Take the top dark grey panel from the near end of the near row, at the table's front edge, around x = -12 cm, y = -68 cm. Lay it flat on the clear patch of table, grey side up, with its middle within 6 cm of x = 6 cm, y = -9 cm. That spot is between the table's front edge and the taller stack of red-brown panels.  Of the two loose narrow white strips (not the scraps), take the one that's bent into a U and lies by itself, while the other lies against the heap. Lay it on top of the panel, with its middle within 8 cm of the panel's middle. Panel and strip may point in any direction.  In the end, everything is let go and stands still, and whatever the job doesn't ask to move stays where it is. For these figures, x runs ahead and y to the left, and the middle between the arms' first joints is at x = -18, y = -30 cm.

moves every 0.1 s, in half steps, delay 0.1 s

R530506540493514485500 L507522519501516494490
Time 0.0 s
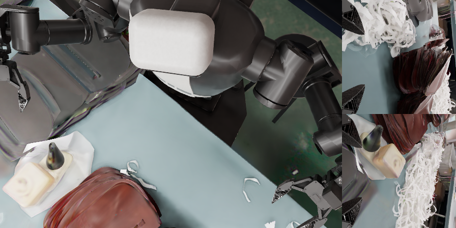C578 R374767308494556418400498506093e452763382 L579769229437557447437501577092e601751342

R562512579484528472500 L515544538504530488490
R572518594482534469495 L522556545507532486483
R565518594486532471495e604446662 L521552544507530488486e556454509
R570524602491530470494e605396701 L520550542507530488482e558450505
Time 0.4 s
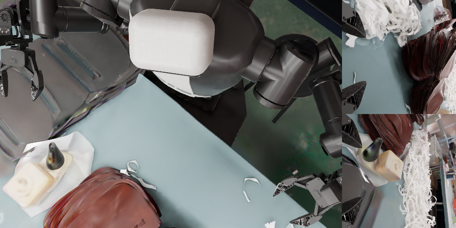C578 R384768320489547412404517522091e467761392 L581776235432562461453504588080e607747344

R577526609490534466500e614338714 L523554547507532486487
R584524620488538463495e612262725 L520552546507532486483
R591526634485544455500e605216701 L521554544506532487488
R592532647485550448495e586202652 L520552542506532487483e544460484
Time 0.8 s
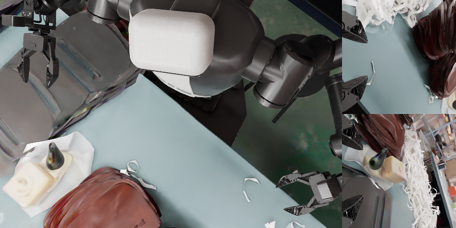C578 R396769332483540410411533532085e483739422 L585786244431569479475505597062e616739343

R589542657489552445500e563224595 L521552544506532487487e546458482
R588542648489548450500e540276543 L519548545507530488484
R590546625492538458500 L516544540507526488489
R584530598489532464495 L514534529506522491488
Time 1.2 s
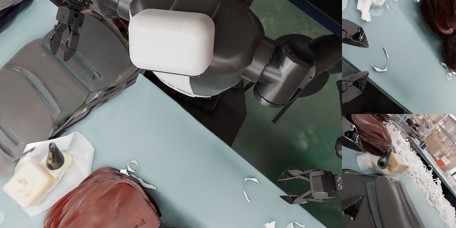C578 R411773357467536413438561549081e494695440 L588795252435576496498503600044e623733340

R578526595487532465495e504416495 L511528524505518492492e524474482
R577524593486530466494e498432494 L509520518502510496494e524472489
R578524592486530466500 L505512516502508496500
R576522592486532466500 L505508508
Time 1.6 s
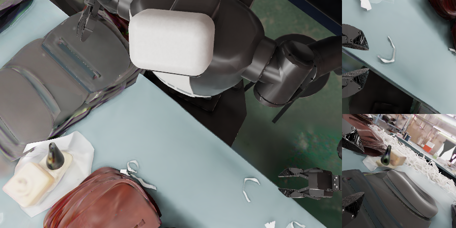C578 R426777375456535417466578552076e496679438 L590800256438578505509501600035e626730337

R573522591487532468500e497468495 L501504502
R571528585485530469495e491482501
R570532579485530469495
R568542568484528472494 Le509486496
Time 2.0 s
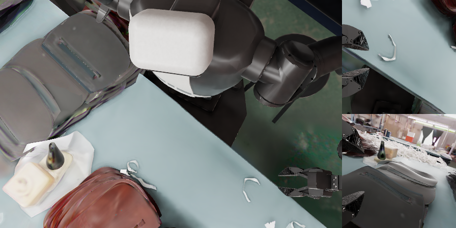C578 R440781393446537424495589546073e496675437 L590801257439579506510501600034e627729337

R562546560485528476500 Le512484497
R554550546485526481500e482542516 L502500503
R547552536485522484500e471546518
R542548521487514487500
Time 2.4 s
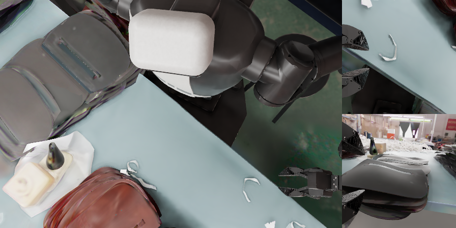C578 R451790405438538431517592535068e496680438 L590801257439579506510500599034e628727336

R533540514491512489500
R518526510493510493500e478528510
R513518509495506496500e468520513
R512510500
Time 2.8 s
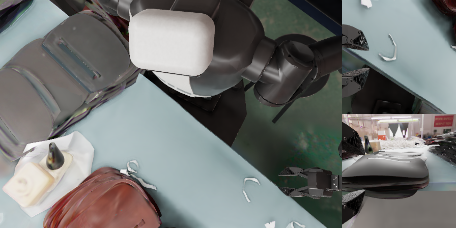C578 R456796408434537434525593527068e494687440 L590801257439579506510500600034e628727336

R506504498
hold
hold
hold
R490510488500502500480 L481514503
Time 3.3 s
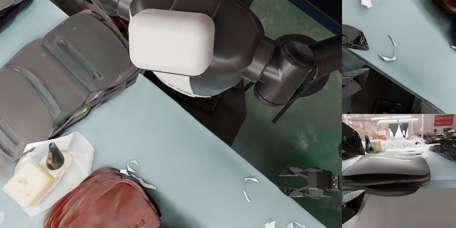C578 R457797408435537434526593527068e491688441 L590801257439579506510500600034e628727336

R479518475500504500480 L462530503
R475522464500504500469e477520508 L449536506
R476522466500504500478e469522511 L447534506
R478518462497500499478 L448532505
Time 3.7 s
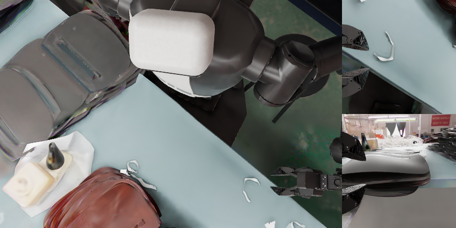C578 R453801404433538436527593527042e490691442 L584806258440579506510500600034e627729336

R475514464497502499487 L450532504
R469508467500502500491 L457528504
R467504467e463508509 L464526504501502502500
R471500473496500505494e460518509 L472522501501502502495
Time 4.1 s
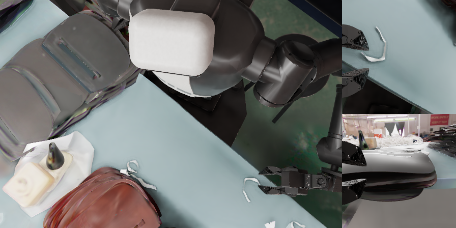C578 R448804397432538437527593526024e487694442 L575813259439579506510500599034e625732335

R483500473490498506495 L481520500500500500495
R492498488484500515490 L487518499498500501495
R498496497478500521492 L488516500
R504500500478500521490e499570487 L493512500
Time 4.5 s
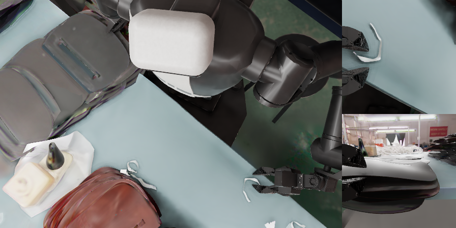C578 R444802394430526434518597518016e483700443 L572817259439579506511500599030e624734334

R504500500479500523493e493570485 L494508499
R504502500485498517488 L497508499502500499470
R502504499489500509492 L498508501502500499470
L501508502501498497478
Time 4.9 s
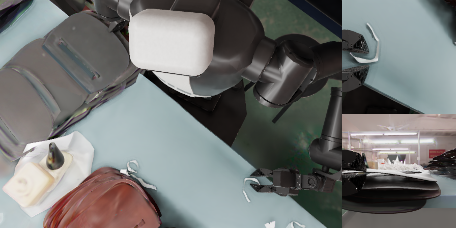C578 R444801394428507431504600505004e483712440 L570817258438578507511501599015e624735334

L506508501501498497493
L506508501501498497493
L505508504501500497493
L505508504
L507508503
L506508501
L505508504
R500484500499500503497 L513474501502498499493
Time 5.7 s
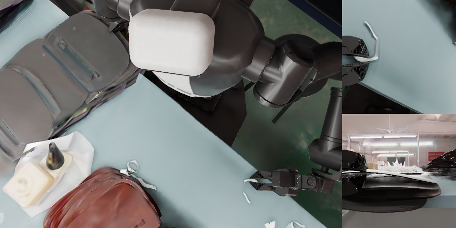C578 R445802394427505432504600503003e483713440 L570817258438578506512501599008e624735334

R499468498498498504497 L519440500
R497458499496498505497 L495420489497490499493
R494456499494500506498 L471422485497484499493
R496458498497500507498 L438422485499476503493
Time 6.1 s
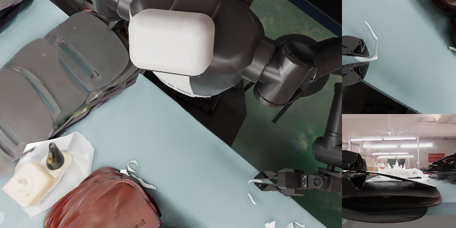C578 R445796394427503432503600501002e483710441 L571806257439579504506500600008e625732337

R496460498497498507498 L418422479498470504493
R496470498496498505498 L401422478496468505493
R494478499 L393422478496468505493
R496486498 L399428479496472505493
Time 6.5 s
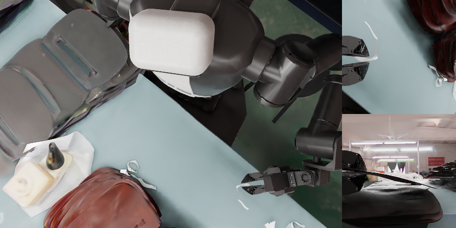C578 R444791393427500432500600499002e483706442 L556792253439578490483499599008e621735340

R497492499 L407432481496478505493
R499494498 L433450488498486504493
R499494498 L452462493497492502493
R497494499 L478482495
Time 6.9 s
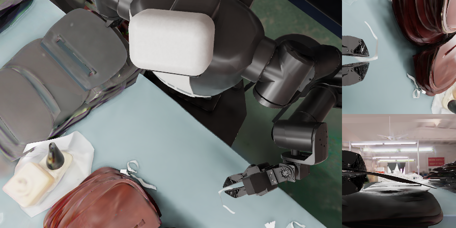C578 R444790393427499432500600499002e483705442 L541782251440577480468499595008e617743333

R497494499e489502502 L488490496
R497496499 L498496497
L500498496
L499498498
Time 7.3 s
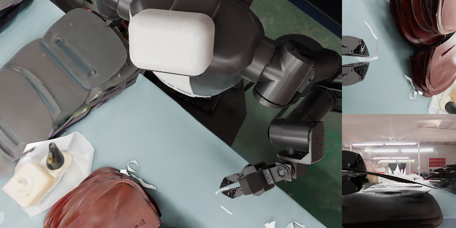C578 R444789393428499431499600499002e481705442 L539781250440577479467500594008e617744331

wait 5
R532500458500482500498
R566498417500462500498
R577498401500454500498
R574498405502454499498
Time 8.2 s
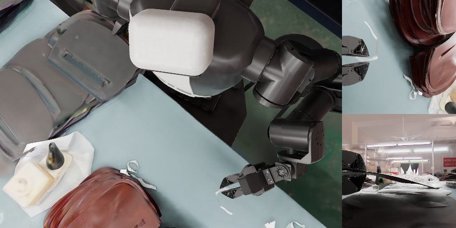C578 R452789383441499419499600499002e479706443 L539780250440577479467500594008e617744331

R574498407501456497498
R575496406499456498498e479508501
R574496405500456500498e480510499
R571496407500458500498
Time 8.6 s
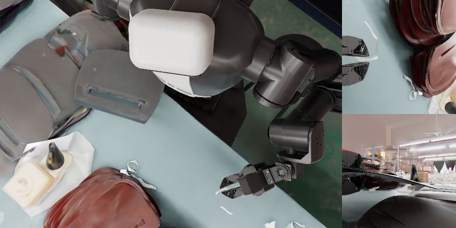C578 R468789363470500405500600500002e473708443 L539780250440577479467500594008e617744331

R573496406500456500498
R575494406499454498498
R570496405497456499498
R565498401498456501498e457542485 Le493506507
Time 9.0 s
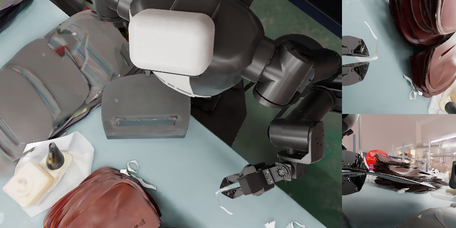C578 R483789344502501400500600501002e464712442 L539780250440577479467500594008e616744331

R559502396500456500498e454552477 Le491506508
R549504395498456501498
R543506394498456504498
R541508390498456504498
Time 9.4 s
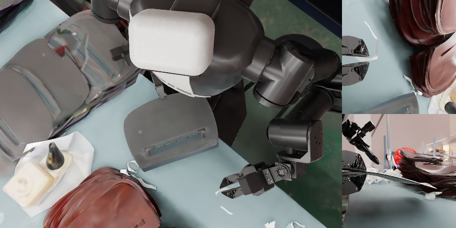C578 R496791324533502406500600503002e454723436 L539780250440577479467500594008e616745331

R540508389498456501498
R539508387497456502498
R538510390498458504498e472598390
R536510389498460504498e481594374
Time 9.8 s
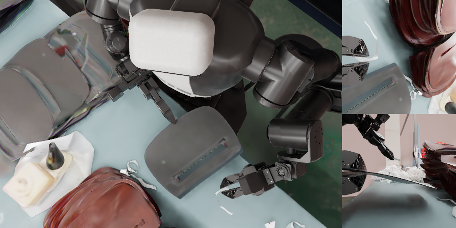C578 R506794303562503421499600503002e443741420 L539780250440577478467500594008e615745332

R532508394497466502498 L498520511
R529508401499472503498 L494538523
R526510419499480503498 L493552538
R523510433499484503498 L493552538
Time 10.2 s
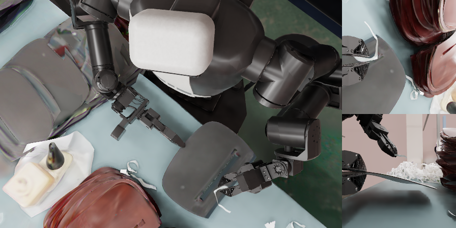C578 R513796284578504438497600503002e441756397 L538784252440576478467502594008e614744336

R517522456502490503498 L493552538
R512524466502494503498 L493550538
R507534486503496505498 L493550538
R504536495 L493550538
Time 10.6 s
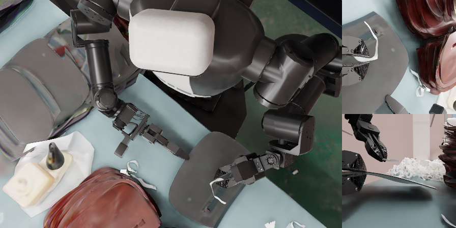C578 R516800276582507443494600504002e441760384 L536794258439576478467501594008e613741345

R502536499504500502498 L496546534
R503536501506500506498 L496540531
R501530502503500505498 L497530521
R501524502 L498520516e516484499
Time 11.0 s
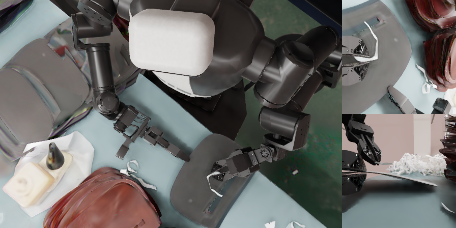C578 R516805275582508444493600505003e442761381 L534801264439577478467501594008e612738351

R500516500 L501510509e518486495
R500510500 L504506507
R501508502e509502503 L502504503
R501508502
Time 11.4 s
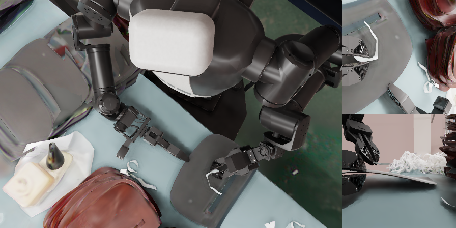C578 R516807275582509444493600505003e442761381 L534803265440577478466500594008e614737351

R501506502
R499506503
R498506501
hold
hold
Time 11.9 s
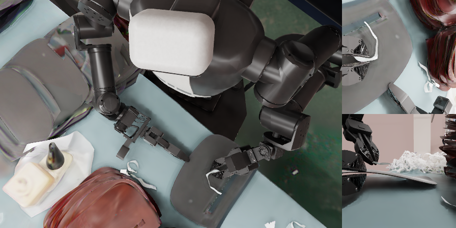C578 R517807275582509444492600505003e443761381 L534803265440577478467500594008e614737350

hold
hold
R501500502501500502514
R501500502501500502506
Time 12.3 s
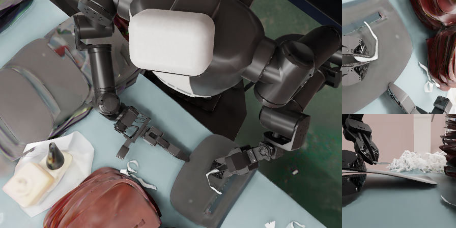C578 R516808275582510444491599506004e443761381 L534803265440577478467500594008e614737350

R500492500
R499492498
R499496498
R501496497
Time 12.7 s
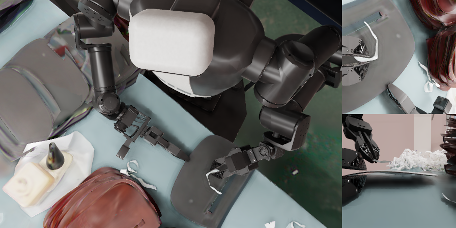C578 R517808276582511444491599506008e443761381 L534803265440577478467500594008e614737350

hold
R495498503500500500505
R490498506500500500505 L500502500
R480498513500500500505 L500510500
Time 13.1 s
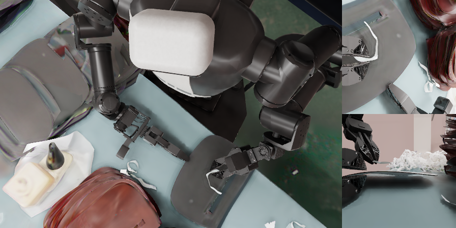C578 R516808276582511444491599506009e443761382 L534804265440577478467500594008e614737350

R474498519 L500516500
R467492526 L500522500500500500504e509496492
R466486529501502502500 L499524498e512496490
R463472538503506505500 L503520501500500500514
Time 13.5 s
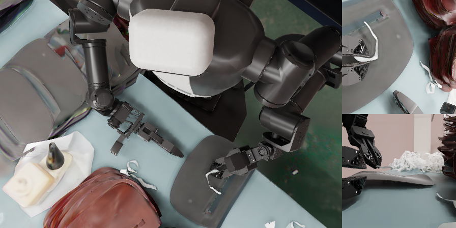C578 R510806280582511444491599506013e439758386 L534807265440577478466500594008e614737350

R461462547507510507500 L501516502
R457452551508512509500 L500506500500500500508
R458448553508512509500
R460448552505510508500e491450582 L503484501500500500507
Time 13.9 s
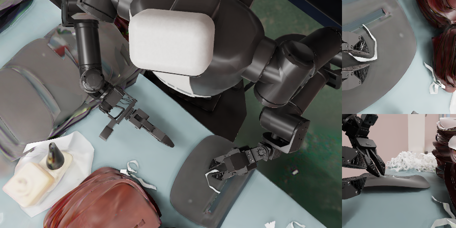C578 R502798288577518439486598511013e435752400 L535810265440577478467500594019e615736349

R464452552505510508500e495446577 L506472501500500500507e514484500
R472466537506508506500 L516454495498500501508e519478500
R481478526505504504500 L526444488497500499505
R491490513 L541434476
